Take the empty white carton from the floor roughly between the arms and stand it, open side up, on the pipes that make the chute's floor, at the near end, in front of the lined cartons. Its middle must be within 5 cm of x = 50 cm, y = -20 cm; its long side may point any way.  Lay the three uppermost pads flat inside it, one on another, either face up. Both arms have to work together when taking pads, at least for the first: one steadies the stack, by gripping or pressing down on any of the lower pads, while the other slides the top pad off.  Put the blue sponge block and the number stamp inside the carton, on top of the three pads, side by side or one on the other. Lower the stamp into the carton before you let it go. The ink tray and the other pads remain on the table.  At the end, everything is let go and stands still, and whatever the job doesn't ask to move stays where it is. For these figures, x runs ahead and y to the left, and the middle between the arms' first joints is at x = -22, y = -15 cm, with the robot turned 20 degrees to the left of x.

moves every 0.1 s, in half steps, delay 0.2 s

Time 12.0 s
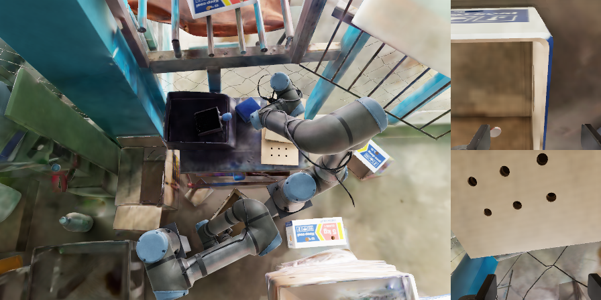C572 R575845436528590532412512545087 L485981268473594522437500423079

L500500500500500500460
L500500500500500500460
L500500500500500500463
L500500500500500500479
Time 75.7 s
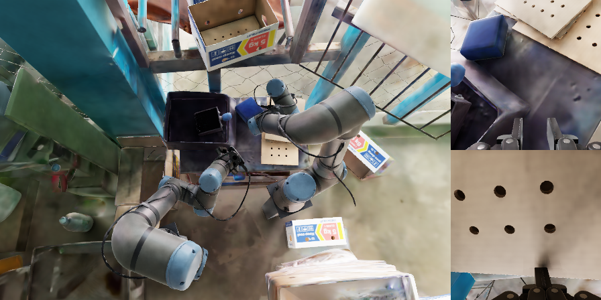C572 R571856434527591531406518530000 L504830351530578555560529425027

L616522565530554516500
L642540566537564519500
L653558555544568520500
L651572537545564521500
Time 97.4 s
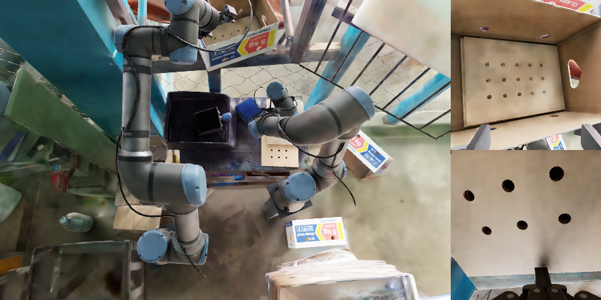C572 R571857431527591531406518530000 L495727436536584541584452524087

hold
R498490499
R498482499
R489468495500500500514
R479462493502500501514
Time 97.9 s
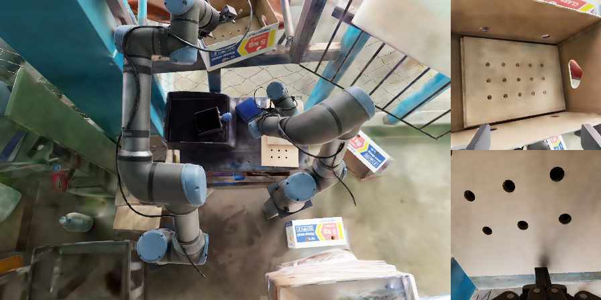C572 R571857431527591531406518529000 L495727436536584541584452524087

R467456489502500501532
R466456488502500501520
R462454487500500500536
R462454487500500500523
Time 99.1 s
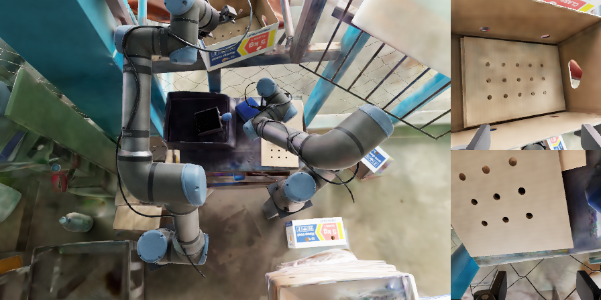C572 R558840426527591531406518529070 L495727436536584541584452524087

R389516535492488523500
R319526553485480537500
R330522549486480535500
R408512523493490519500
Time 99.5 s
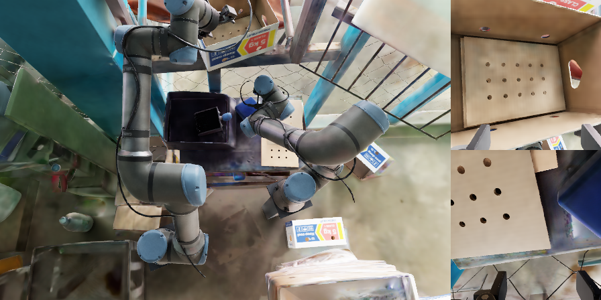C572 R547842430518594529404510525070 L495727436536584541584452524087

R473502505
hold
hold
hold
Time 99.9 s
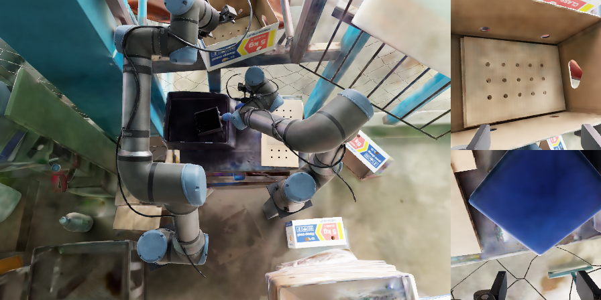C572 R530844434505597526402500518070 L495727436536584541584452524087

hold
R499512497
R497522497500498500500
R495532496
R495532496
R494534495500498500500
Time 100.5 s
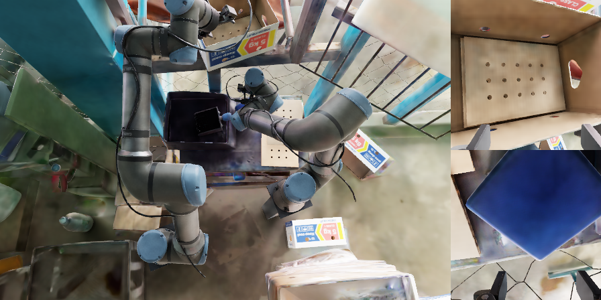C572 R530846434505597526402500518070 L495727436536584541584452524087

R494534495
R495524496
R498524495
R500526496
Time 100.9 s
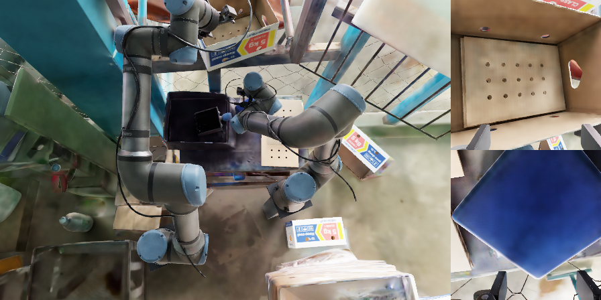C572 R529852433504597526401500517070 L495727436536584541584452524087

R499534493
R500526496
R505516485497512501500
R509506476493524501500
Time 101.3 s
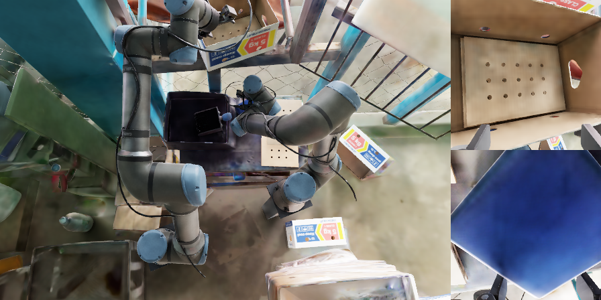C572 R529856432504597526401500517070 L495727436536584541584452524087

R508502477495522502500
R506498478494522504500
R508498477494526504500
R507498479495524502500
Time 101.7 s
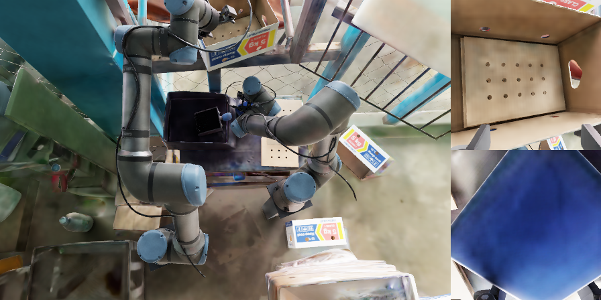C572 R530858428507597522404500528070 L495727436536584541584452524087

R509498480495524502500
R508498477495526502500
R507498479495524502500
R504500478494518504500
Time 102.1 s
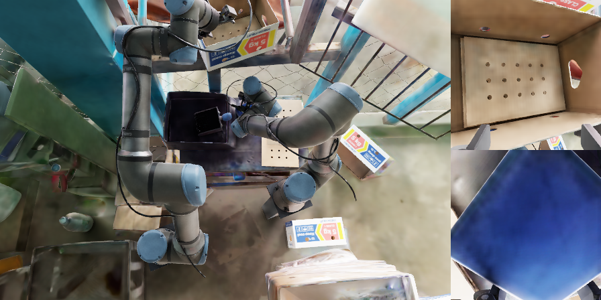C572 R532858424508598517410500543070 L495727436536584541584452524087

R501500474493514506500
R503500466493518506500
R503498479497512503500
R503498479497512503500
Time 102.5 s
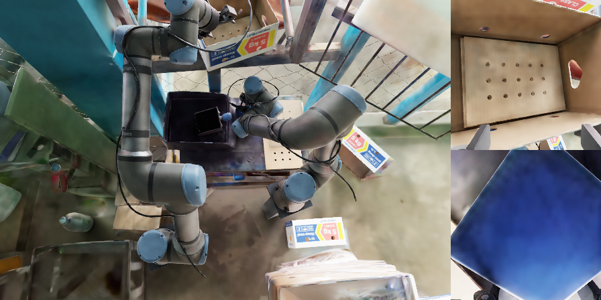C572 R533858419508599512416500554070 L495727436536584541584452524087

R503500475494512504500
R503500466493518506500
R502500477496512505500
R501498478496506505500
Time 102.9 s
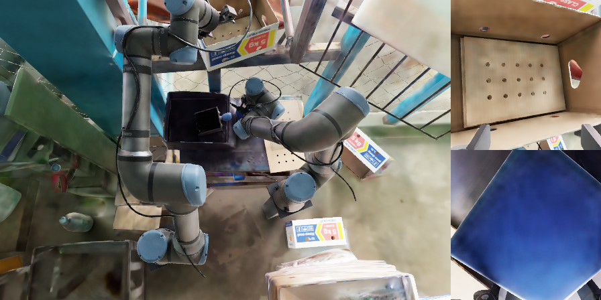C572 R533858415507599508420500561070 L495727436536584541584452524087

R498498475494500504500
R497498468493500506500
R497500468493500506500
R497500468494502508500
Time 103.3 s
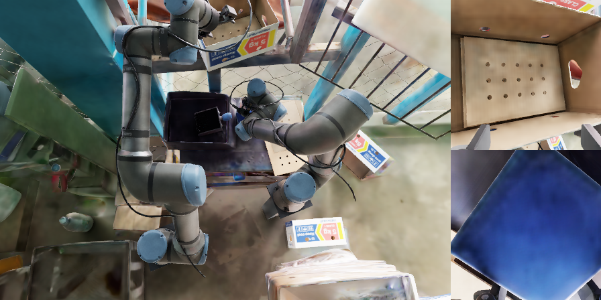C572 R533858410504600505423500564070 L495727436536584541584452524087

R495500467492502507500
R498498477496500505500
R499498478496500505500
R498500475496500505500
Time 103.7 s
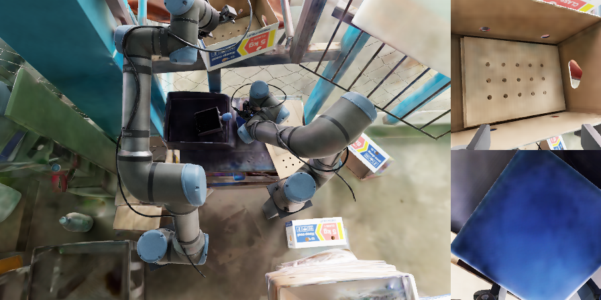C572 R533858404500600500423500564070 L495727436536584541584452524087

R497500468493500506500
R497500468493500506500
R498498466493500506500
R496498465493502506500
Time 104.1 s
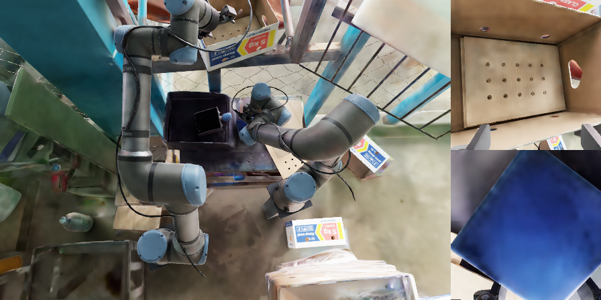C572 R533858399498600497423500564070 L495727436536584541584452524087

R497498479496500505500
R497500479496500505500
R498500475496500505500
R498500466493502506500
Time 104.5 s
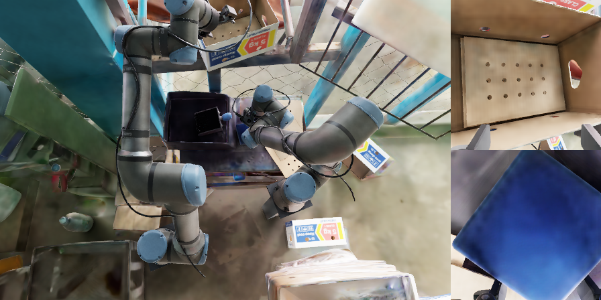C572 R532858394495600493424500564070 L495727436536584541584452524087

R496498465493502506500
R495500467492500507500
R498500466493500506500
R499500479496500505500
